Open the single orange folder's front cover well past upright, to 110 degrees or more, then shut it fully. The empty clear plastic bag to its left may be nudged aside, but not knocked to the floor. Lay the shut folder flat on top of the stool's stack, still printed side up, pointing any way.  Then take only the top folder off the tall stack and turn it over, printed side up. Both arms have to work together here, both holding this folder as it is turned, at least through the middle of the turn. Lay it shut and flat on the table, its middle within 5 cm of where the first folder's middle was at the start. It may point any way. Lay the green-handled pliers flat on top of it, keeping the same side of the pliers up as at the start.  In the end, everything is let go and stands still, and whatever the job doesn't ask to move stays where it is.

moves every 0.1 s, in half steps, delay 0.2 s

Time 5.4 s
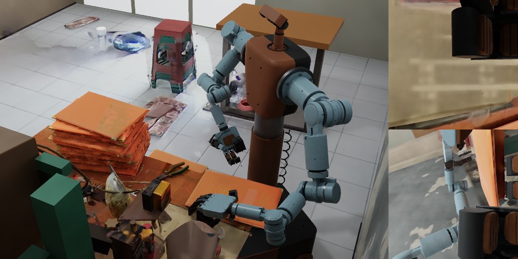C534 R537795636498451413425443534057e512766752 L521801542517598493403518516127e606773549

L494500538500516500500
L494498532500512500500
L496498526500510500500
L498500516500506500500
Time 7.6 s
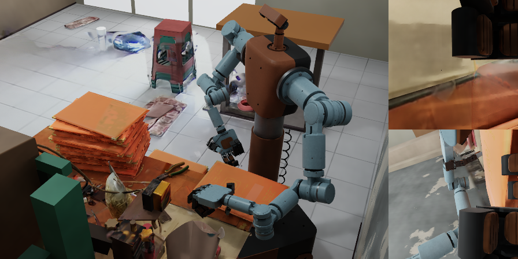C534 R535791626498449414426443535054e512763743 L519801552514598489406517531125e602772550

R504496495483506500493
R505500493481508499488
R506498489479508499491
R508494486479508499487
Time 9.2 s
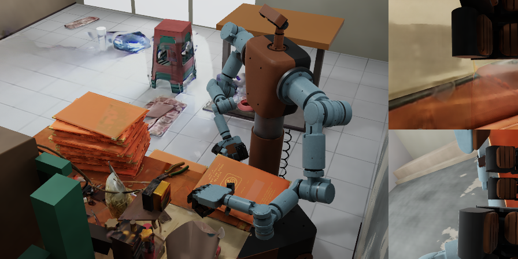C534 R537786620489426434430459558015e524771747 L519800552514598489406517531124e602772550

L538436467506502507500
L570450479510504514494
L596466494515506523494
L611476501517506522494
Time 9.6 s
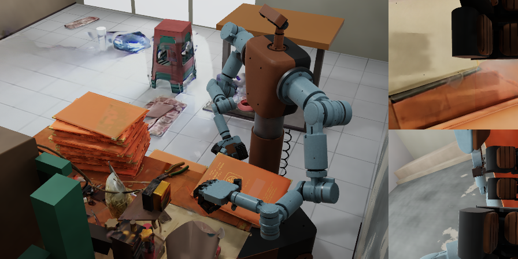C534 R536786619489425435430459559016e524771747 L526790549511599494407512534126e606771547

L610474503517506522500
L608474502517506522495
L608474502519506522500
L607476504519506522496
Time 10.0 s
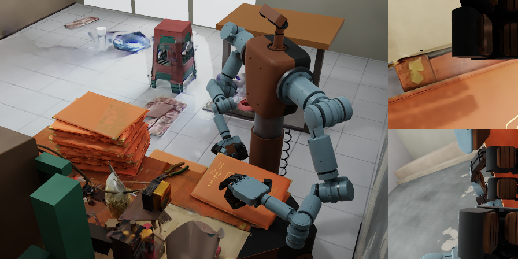C534 R536786619489425435430459559016e524771747 L549784549494600507409491540115e620775549

L604478507517506522500
L598490518517506522496
L593502526517506522500
L584518538517506522500
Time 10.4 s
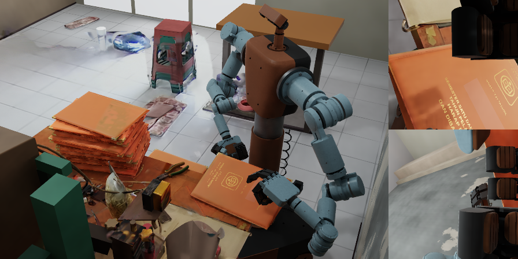C534 R536786619489425435430459559016e524771747 L572778551478595521414471542106e631776553

L578530549517506522500e547504539
L561532553517504517494e544502536
L549532553515504512494
L516522542510504508500
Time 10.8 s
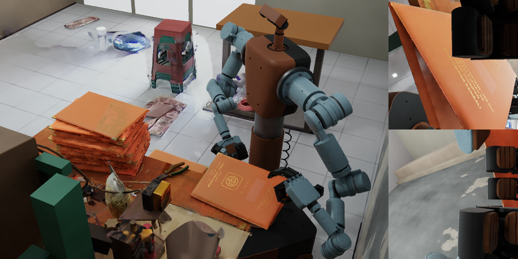C534 R536786619489425435430459559016e524771747 L589783559463587533423451541100e638778560

L488516536505502504500
L471510532e509502516
L462506528e512498513
L464502527505502498492
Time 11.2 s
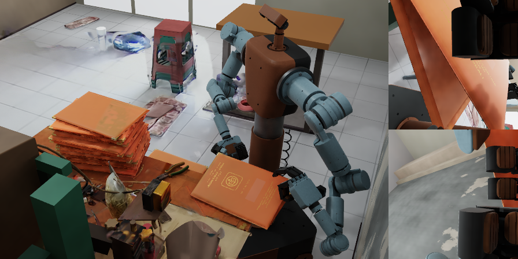C534 R536786619489425435430459559016e524771747 L591787568459582539427445539094e640779566

L464498523507500498492
L474470505523496496467
L487444489540494491470
R505500508 L485428473545488494489
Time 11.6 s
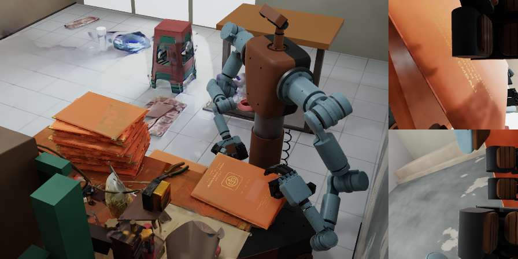C534 R536786619489425435430459559016e524771747 L584786573461581545425444536073e640780570

R511500517 L479420464549486495495
R518502530499500502500 L472422455549486489494
R525504542 L465426446549488482500e475512538
R509514533504500512500 L456434436548490480500e465512530
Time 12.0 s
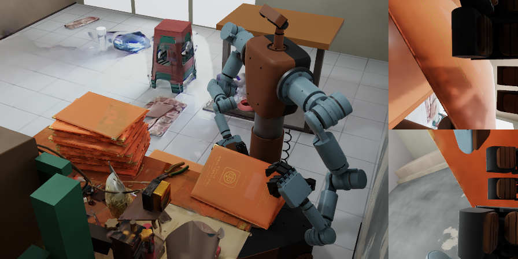C534 R538785622489425435430459559016e525773749 L580771567462563568420441509045e640781575

R492524521509500522500 L448442427545490478500
R478528509510500530511 L447454420543494476500
R471532502511498532511 L445464415542496473500e473504486
R468532501513498533513 L441478412543496471500e465504478
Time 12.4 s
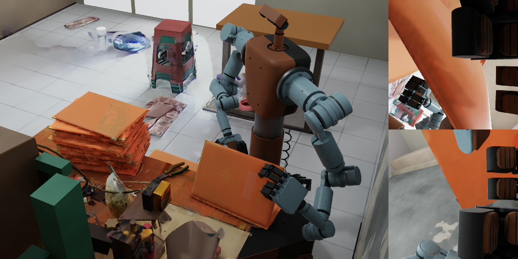C534 R538789627498427432436449557018e528775754 L570757553466539586411457485043e636783579

R466532500513498533509 L441486407542496473500
R467532498511498534512 L440504409541500471500
R467532498511498534509 L440516409541500471500
R470532501511498532512 L448528418538498474500e487492456
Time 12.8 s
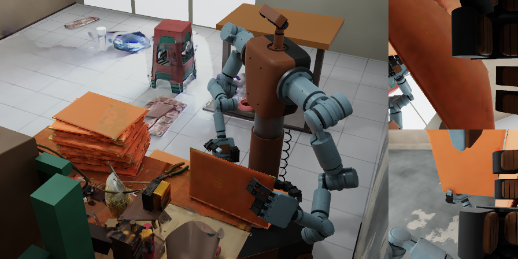C534 R531796628516435426451430551033e525773752 L558753533471515595405485474043e632783573

R470530501512500530509 L452534428535500475500e488490457
R477526500510500525508 L462532443526500482500
R482518497507498520505 L470530455518500487500
R487514499506498513500 L482520470512500492500
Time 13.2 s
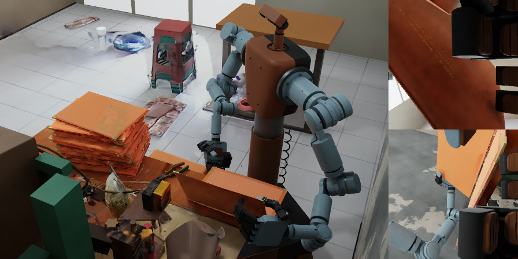C534 R525802628529446421467417545046e524772750 L548758518473494596404509473043e631781564

R491508501503500508500 L489512483506500496500
R496504500 L494506493e510494491
Le513496494
hold
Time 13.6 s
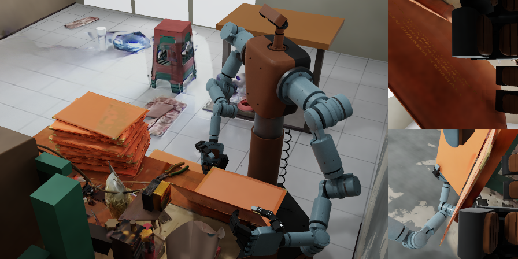C534 R522805628535453419476412541049e523772749 L543763511472486595405518474043e629779559

hold
hold
hold
hold
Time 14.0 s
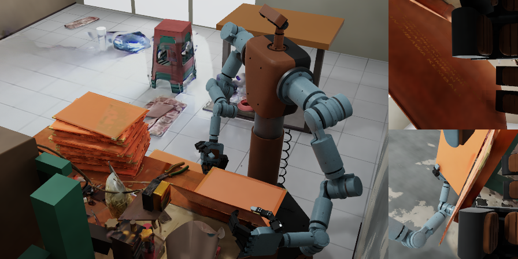C534 R522805628535453419476412541049e523772748 L543763511472486595405519475043e631779558

L509494505495496502500
L518490509492494503500
L538480525486492510500
L552470537477488515500
L554470561467490520500
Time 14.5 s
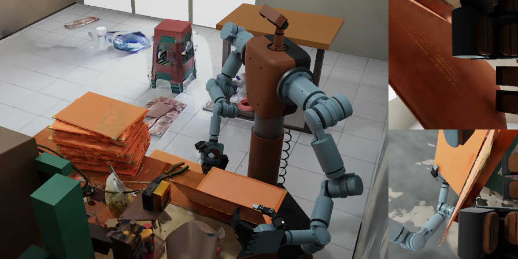C534 R522805628535453419476412541049e523772748 L546761513470491595405515471043e632780561

L553470580459494523500
L552480588457498524500
L551492590456500526500e469512553
L549506591457502524500e464510544
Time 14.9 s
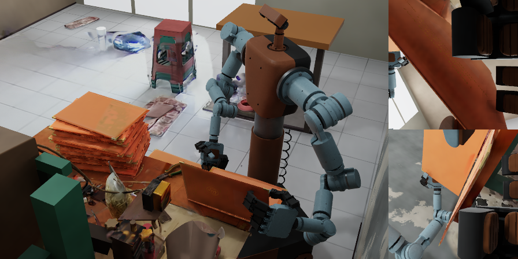C534 R522805628535453419476412541049e523772748 L557755527464512593407491465043e633783574

L548516589457502524500
L547530586457508522487
L544542583457512518487
L541550578457510518496
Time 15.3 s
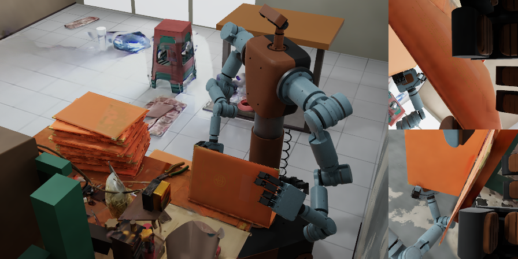C534 R522805628535453419476412541049e523772748 L568757547461537585411463475036e629784582

L539554572456506520500e483502506
L534552562462504516500e483502506
L528550551465502514500
L525546546470504510500
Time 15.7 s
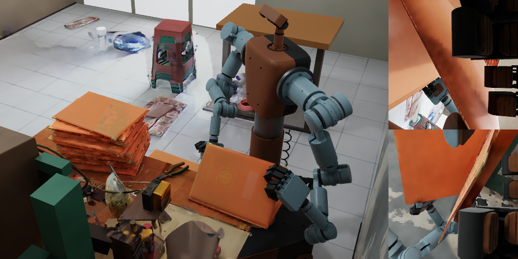C534 R522805628535453419476412541049e523772748 L576767562460556572415447494026e628784583

L523542541474506507500
L523542536470508506524
L521544534464508504524e542494490
L520550527458510497540e557490485
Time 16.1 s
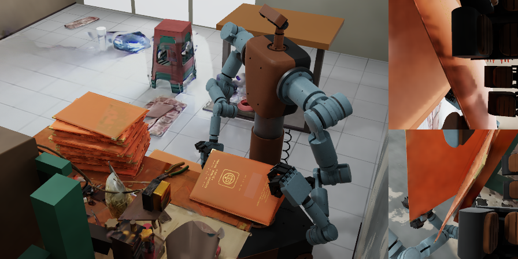C534 R522805628535453419476412541049e523772748 L582778573455570556421440512030e630784583

L521556523452512490540
L518548515454510487540
L517540511457508484530e562482494
L527518497469504486524e572476485
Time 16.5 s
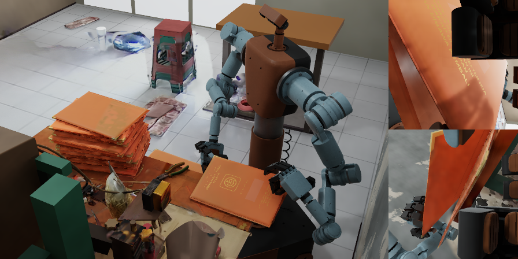C534 R522805628535453419476412541049e523772748 L585789579460586533421450536084e638782581

L541496492483504489512
L530466488491502495505
L521440489e548476482
L508432495e548476482
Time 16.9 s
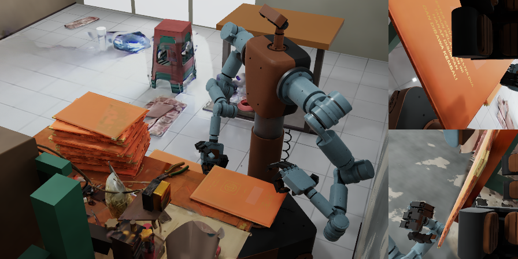C534 R522805628535453419476412541049e523772748 L591791578469594517419465547113e650779579

L501432503
L497450503
L497470501
L500486500
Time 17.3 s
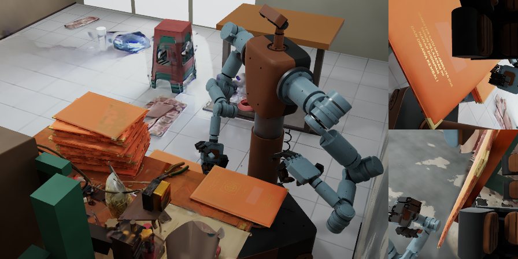C534 R522805628535453419476412541049e523772748 L593777578470594516419465547114e656775576

hold
hold
hold
R493500491
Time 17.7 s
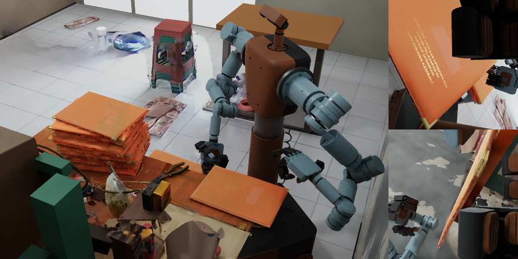C534 R522805628535453419476412541049e523771748 L593775578469594516419465547114e657775575

R484500481
R494498464
R509498454
R527496450
R539498453
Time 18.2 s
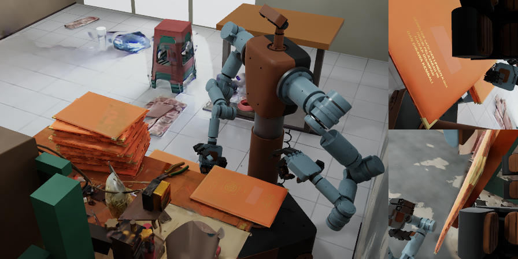C534 R520805623535453419476412540050e524770743 L593775578469594516419465547114e657775575

R534498466500500500492
R524498477500500500492
R514500486
R509500493
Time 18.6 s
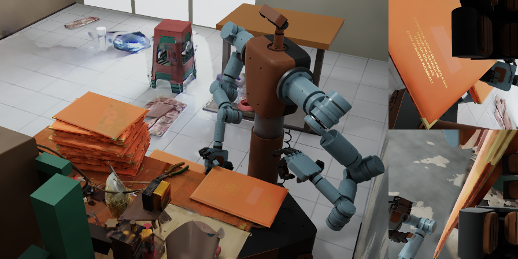C534 R526805614535453419476412541046e528768735 L593775578469594516419465547114e657775575

R503500497500500500460
R501500498500500500460
R500500500500500500487
R500500500500500500487
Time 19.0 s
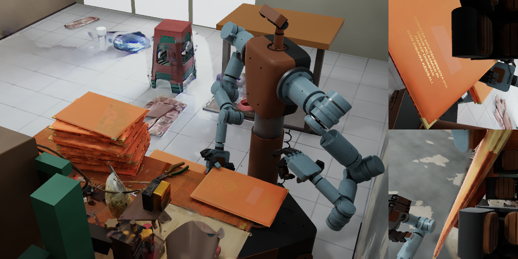C534 R528805613535454419476412540022e530768733 L593775578469594516419465547114e657775575

R500500500500500500487
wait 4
R500488500496500499490
R500476500494500498490
R500456500491500496490
R501440498487500495490
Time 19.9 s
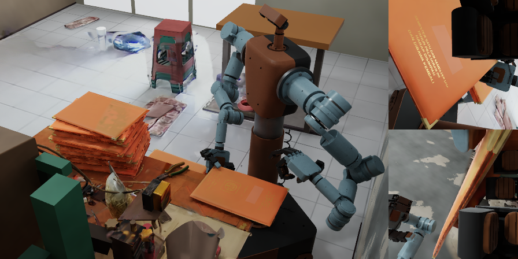C534 R528804613535453419476412541022e530768734 L593775578469594516419465547114e657775575

R500452500489500496490
R500468500493500497490
R500486500e489496502
Re489496500
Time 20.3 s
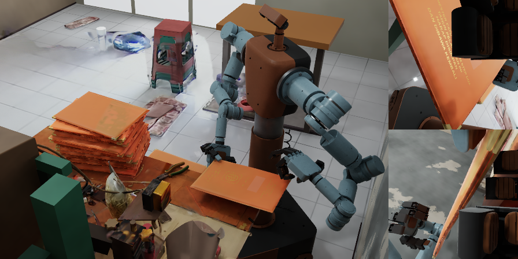C534 R528794612534445423474416548022e528768736 L593775578469594516419465547114e657775575

hold
hold
hold
hold
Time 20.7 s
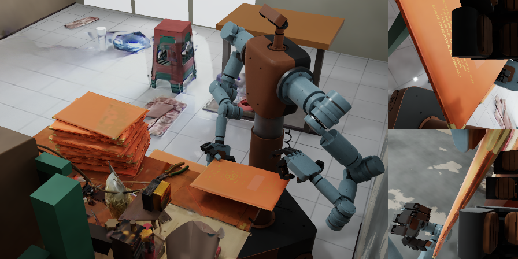C534 R528793613534445424473417548022e527768736 L593775578469594516419465547114e657775575

hold
R498500506
R494500511
R489500524
R483500534
R475500548501502498490
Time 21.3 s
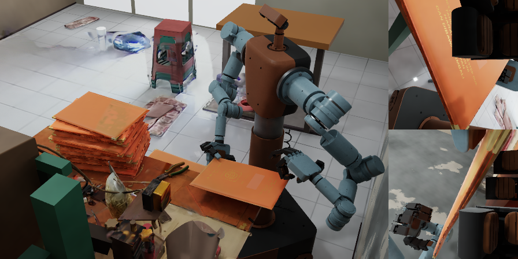C534 R527793614534445424473417549022e526769738 L593775578469594516419465547114e657775575

R471502560
R463502576500504500490
R457502586
R453504596500504500490
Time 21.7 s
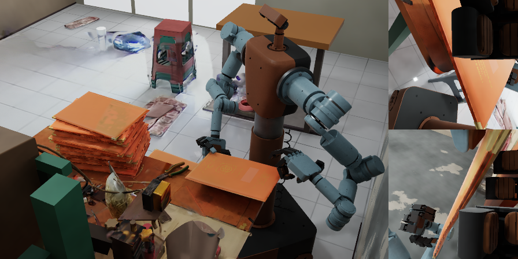C534 R522792625533444424473417549022e523771749 L593775578469594516419465547114e657775575

R449504601e497508597
R450506603500506500490e506504598
R452506604501508498490
R459510604502506501490 L491496496
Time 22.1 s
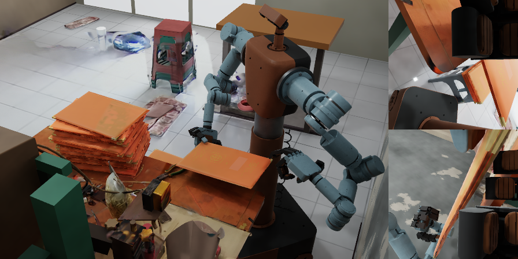C534 R512793645531444423475417550022e521773768 L593775578469594516419465547114e657775575

R459512604502506501490 L481490493
R462514607501506498490 L451492483493496506500
R463516608500508500490 L426498476485494511500
R465520609502508501490e533466594 L402508471477490517495
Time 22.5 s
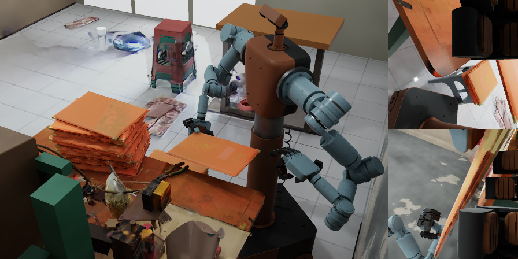C534 R503794667528444422477417551022e522770789 L589773576469594515418466546114e655776573

R467520609503508499490 L387518466471486521495
R468520608501510498490 L380518465470488523493
R468524608500510500490 L380514467470490523500
R472530603502512501490 L378510471466492523496
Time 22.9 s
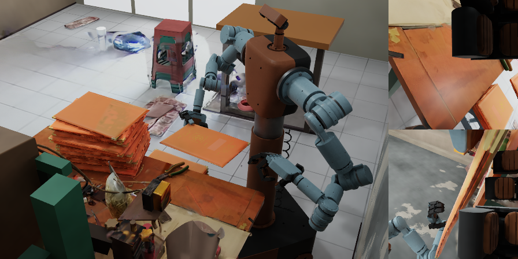C534 R497797687524444420479417552022e527763807 L571776570458591497419464547111e644779570

R473534599503514499490 L377508475461492524500
R480538593503514499490 L377502479459496523500
R481542589502516501490 L379496482457498524500
R484550582500520500490 L382492485457500524492
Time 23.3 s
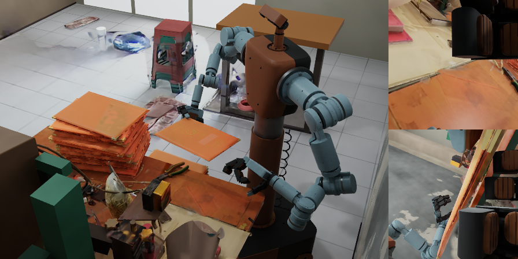C534 R491803711516444419484417554023e535753821 L541779563442575467423464552100e626782567

R488556577501522498490 L387490489455504522492
R492560572501524498490 L395484495453506523500
R494562566501526498490 L402480499455506524500
R496568561501528498490 L409478504455508522493
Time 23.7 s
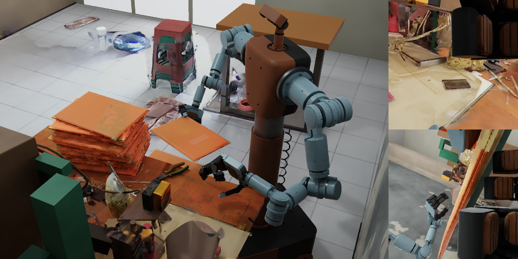C534 R487814729504445417493417555023e547752824 L516777560431547446430470564090e611780563

R495572558500528500490 L412476507454510521493
R499572549498528499490 L417474509454512521494
R500572540499528497490 L423474511454514521500
R504574529499528497490 L429474512454514521500
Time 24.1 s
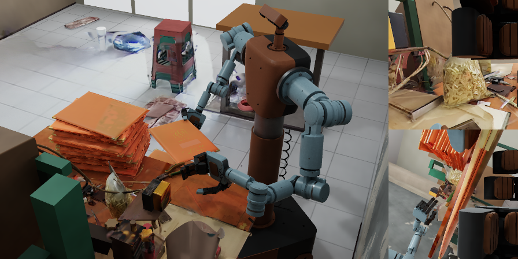C534 R485828741488445417504416555023e562760818 L497773560421513440438484577083e599775560

R504574519498530499490 L433474513454514519500
R507576505498530499490 L438472517454514519495
R508578495498528499490 L442470519454516519495
R511580487498530499490 L446472518452516518500
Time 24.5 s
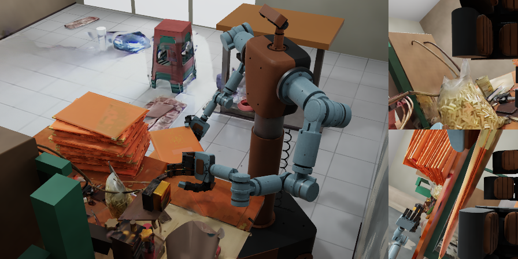C534 R487845748470446422514416553023e572770802 L482768563416480450448505585077e589769557

R511578483498530499490 L449472517454516519500
R510572480497526497490 L452474518455518517494
R506568483499522497490 L454474519453516516494
R502558488503516497490 L459474519453518516500
